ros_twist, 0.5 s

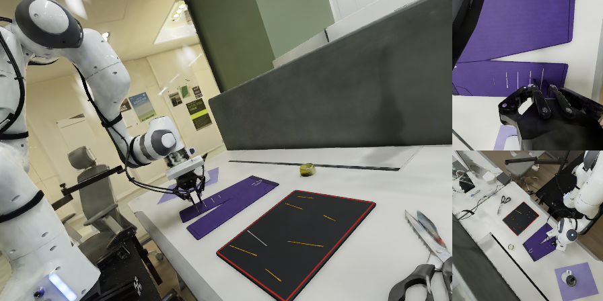R 427 159 35, 1 1 -100, -96 28 -1, 24. Camera 167 -677 353, 48 86 -20, 77 -52 -37

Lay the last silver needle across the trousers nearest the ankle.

twist: {linear: {x: 0.055, y: -0.253, z: 0.003}, angular: {x: 0.01, y: 0.01, z: 0.09}}
gripper: {position: 0.030}
